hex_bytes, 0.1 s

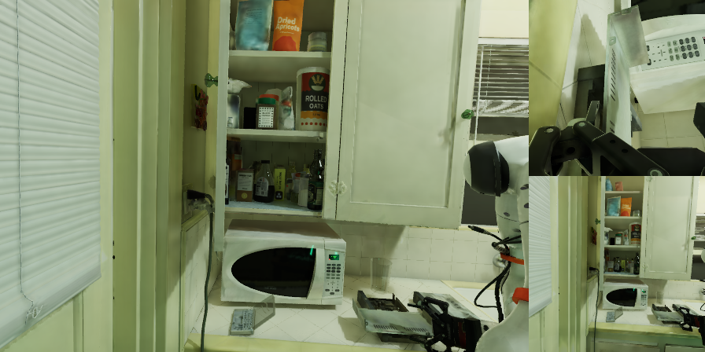R 460 471 747, -74 19 65, 2 -95 30, 88. Camera 553, 0 6 100, 100 -4 0

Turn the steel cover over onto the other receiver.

8037FF82080080080000F
